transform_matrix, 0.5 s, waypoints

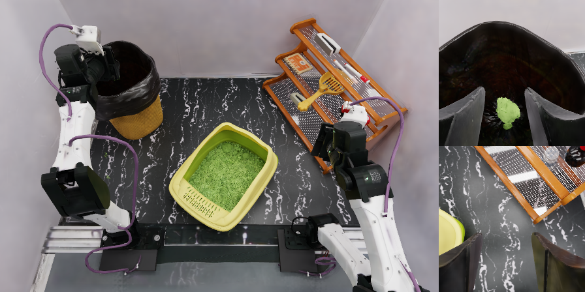R 221 -310 273, 83 -18 -53, -22 -98 0, 55. L 475 363 355, 97 -9 -23, -9 -100 -1, 46. Camera -185 3 956, 50 1 -86, 1 -100 -1
right matrix: 0.512 -0.220 0.830 0.221 -0.119 -0.976 -0.184 -0.310 0.851 -0.005 -0.526 0.273; gripper: 0.055
left matrix: 0.224 -0.092 0.970 0.475 -0.031 -0.996 -0.087 0.363 0.974 -0.010 -0.226 0.355; gripper: 0.046

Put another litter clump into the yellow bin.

right matrix: 0.510 -0.218 0.832 0.221 -0.118 -0.976 -0.184 -0.310 0.852 -0.004 -0.523 0.272; gripper: 0.056
left matrix: 0.184 -0.087 0.979 0.482 -0.019 -0.996 -0.085 0.368 0.983 -0.003 -0.185 0.365; gripper: 0.048
